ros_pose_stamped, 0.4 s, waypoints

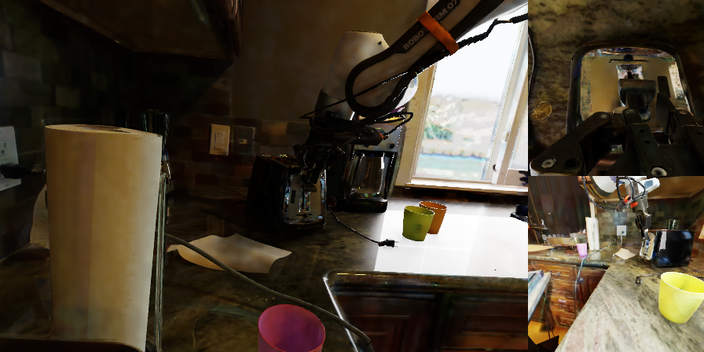R 616 26 162, 32 -8 -94, 26 97 1, 24. Camera 129 574 314, 76 -62 -21, -62 -78 8
pose: {position: {x: 0.6159, y: 0.0259, z: 0.1617}, orientation: {x: 0.130, y: 0.978, z: -0.017, w: 0.165}}
gripper: {position: 0.0243}

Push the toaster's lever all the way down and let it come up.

pose: {position: {x: 0.5899, y: 0.0262, z: 0.2094}, orientation: {x: 0.120, y: 0.980, z: -0.022, w: 0.159}}
gripper: {position: 0.0240}
